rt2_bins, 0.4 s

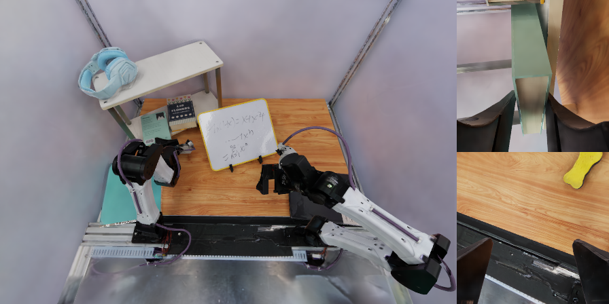R 156 -129 176, 49 41 -77, 24 -91 -33, 90. L 406 363 83, 91 38 -17, -16 -6 -99, 27. Camera -113 11 861, 51 2 -86, 2 -100 -1

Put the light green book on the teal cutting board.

0 128 128 128 128 128 128 0 128 129 137 129 127 127 255
